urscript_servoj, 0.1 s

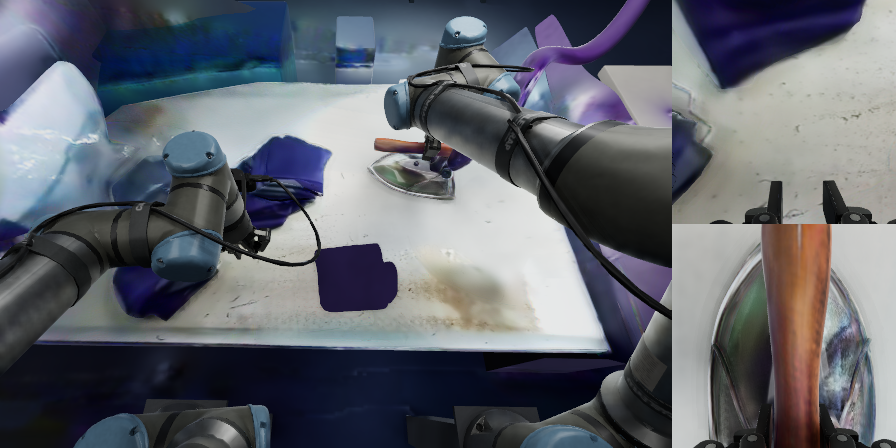R joints -71 -120 -88 -64 89 -63, 662 -219 93, 0 0 -100, 99 -13 0, 31. L joints -85 -80 -133 -58 91 3, 360 207 104, -1 0 -100, 4 -100 0, 29. Camera 76 2 746, 49 2 -87, 2 -100 -1
servoj([-1.2451, -2.0937, -1.5292, -1.1181, 1.5604, -1.1081]) # right
rq_move(165) # right
servoj([-1.4873, -1.4044, -2.3283, -1.0067, 1.5892, 0.0481]) # left
rq_move(169) # left

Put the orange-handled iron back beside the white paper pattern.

rq_move(255) # right
servoj([-1.6764, -1.5241, -2.3142, -0.9030, 1.5797, -0.1815]) # left
rq_move(168) # left
